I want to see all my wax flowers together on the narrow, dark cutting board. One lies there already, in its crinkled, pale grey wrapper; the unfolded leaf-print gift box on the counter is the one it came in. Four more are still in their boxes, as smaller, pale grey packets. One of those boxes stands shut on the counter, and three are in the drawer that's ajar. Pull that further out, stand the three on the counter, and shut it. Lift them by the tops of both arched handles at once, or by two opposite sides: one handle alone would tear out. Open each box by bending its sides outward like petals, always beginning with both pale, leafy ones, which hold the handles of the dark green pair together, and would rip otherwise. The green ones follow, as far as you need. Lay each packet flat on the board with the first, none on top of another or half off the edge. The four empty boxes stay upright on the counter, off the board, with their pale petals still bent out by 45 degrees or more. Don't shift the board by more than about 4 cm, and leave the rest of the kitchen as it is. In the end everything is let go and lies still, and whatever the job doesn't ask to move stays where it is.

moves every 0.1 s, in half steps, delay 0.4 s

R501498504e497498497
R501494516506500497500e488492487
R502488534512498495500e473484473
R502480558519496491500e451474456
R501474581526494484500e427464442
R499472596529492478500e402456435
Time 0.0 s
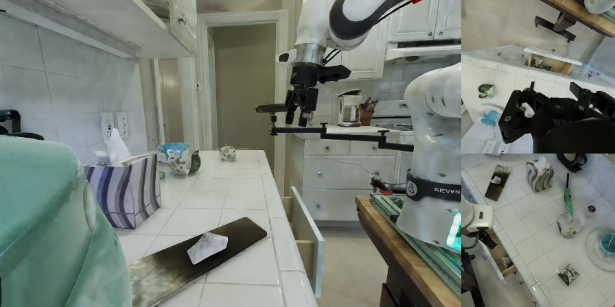C512 R548519417483599499515501401089e666427373

R497474603529488473500e378452439
R492480606527484467500e358450449
R485490604523480463500e343452466
R475504600516476461500e332458486
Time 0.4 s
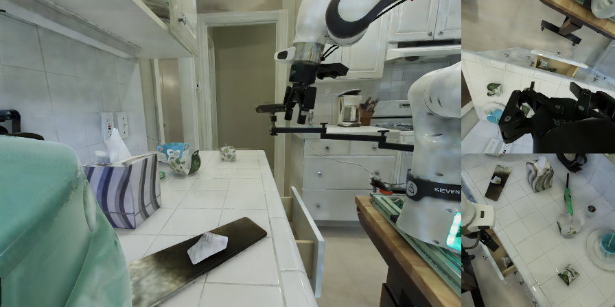C512 R548515426488599509517511402089e660424367

R465518592507472461500e327464510
R456532585499468463500e329472536
R446544577490466466500e339480562
R438554571481464471500e355488585
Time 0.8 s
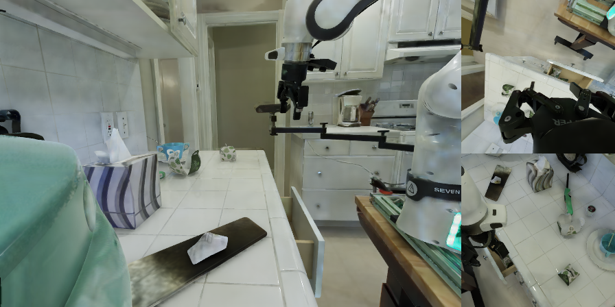C512 R548513440502597524528522407089e642418360

R430558562475464479500e377496606
R424558554469464487500e402502618
R420550546466464496500e427508625
R418538543463464504500e451512627
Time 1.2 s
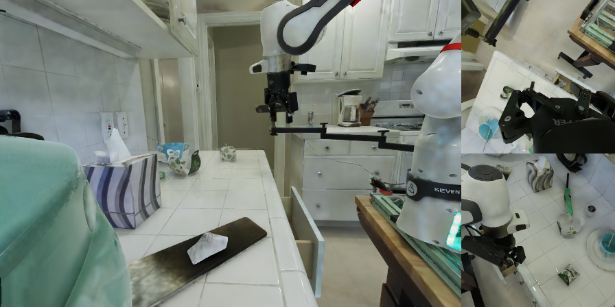C512 R544519452517595526547516413089e621415364

R416522539464466511500e474514622
R419504536467470517500e491516614
R425490534472474520500e503516601
R435480533477478522500e514516588
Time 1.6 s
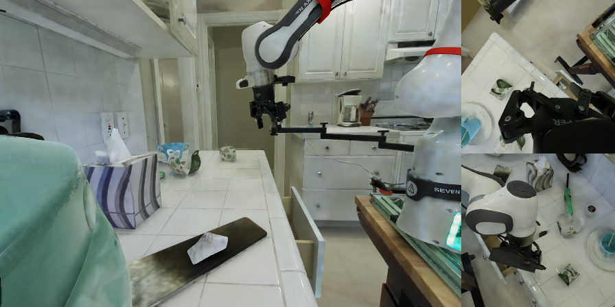C512 R535527459518597518563502422089e608415378

R442470529479480522500e523514574
R452466525484484521500e526512563
R464470517487490515500e521508546
R476478506490494510500e514506527
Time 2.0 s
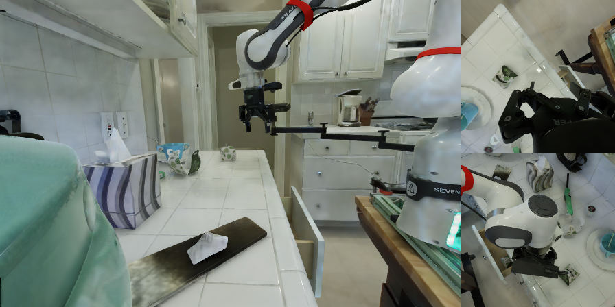C512 R525529465510599507573498431089e606417392

R485486498493496507500
R490488495496496504500
R495490494
R497488497
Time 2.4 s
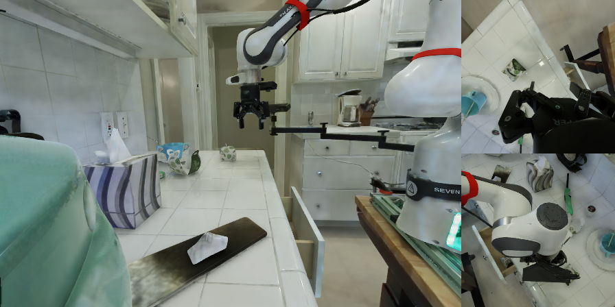C512 R520526469502600502577500436089e609418399

R499490499
R500490500
R501492501
R503494500
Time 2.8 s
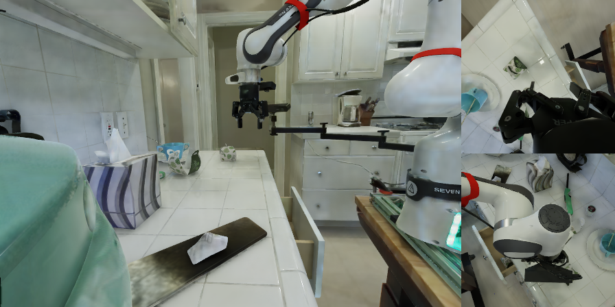C512 R519525468500600501578500437089e609418400

R501498499
hold
hold
hold
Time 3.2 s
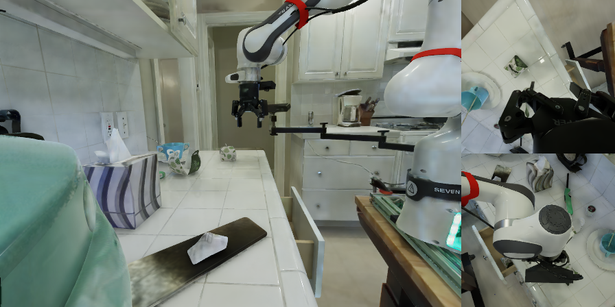C512 R518524468499600500578500437089e609418400

hold
R496496498501498499500e500502506
R479488495500486497500e502506523
R454474491500470497500e504516548
R427458494500454497500e504530581
R402448498497442497500e501548616
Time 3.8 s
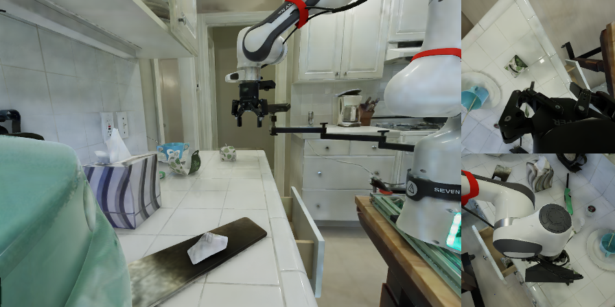C512 R518524468500600500578500437089e609418400

R389446510496434498500e493570645
R387454531494432497500e481594668
R393474555494436497500e463620678
R404502578492446494500e445644676
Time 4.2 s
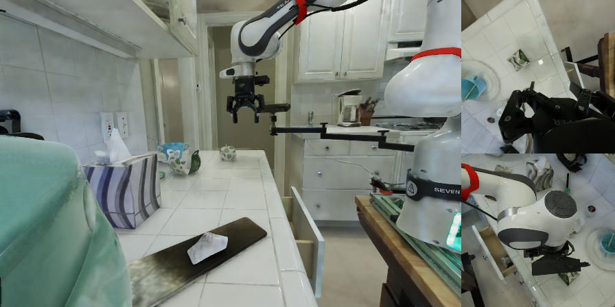C512 R512517465503600503588498453089e608420404

R417536593489456491500e427662666
R432572601485468487500e411676645
R447606598482478484500e402682621
R463632586481486482500e399678591
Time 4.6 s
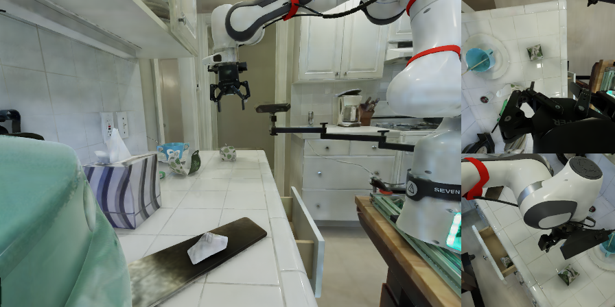C512 R499506472508599509599493489089e604432422

R475642570481492479500e404664564
R484634550482496481500e413640542
R485608531486500485500e431608523
R482576513492502491500e450574511
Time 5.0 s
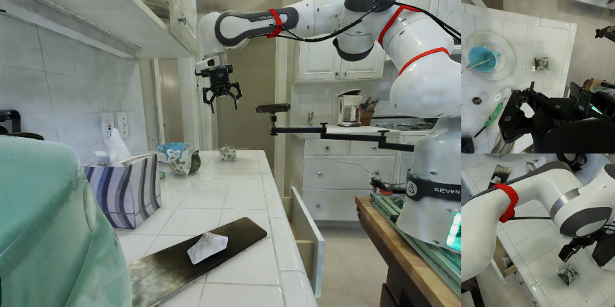C512 R495512485515598509599484502089e597448436

R483550505496502496500
R483536502
R486532502
R487534501
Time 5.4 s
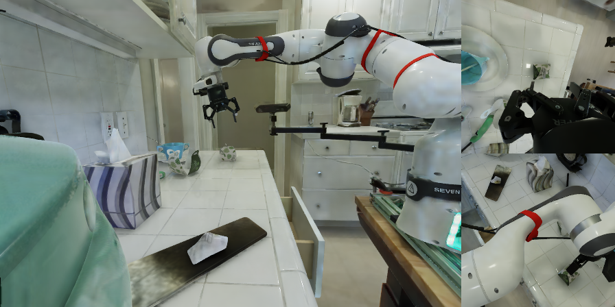C512 R495526491523597502597477505089e589462442

R487538501
R487538501
R490528501
R496516501
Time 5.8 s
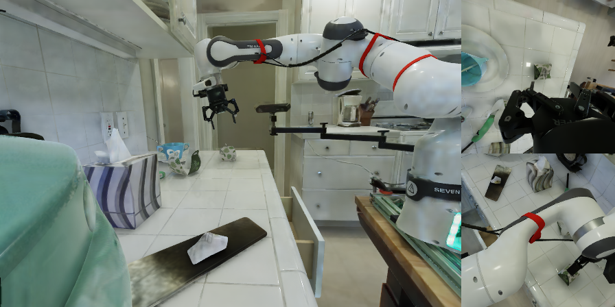C512 R495525491523597502597477505089e587464443

hold
R504494504
R504492504
R504492502
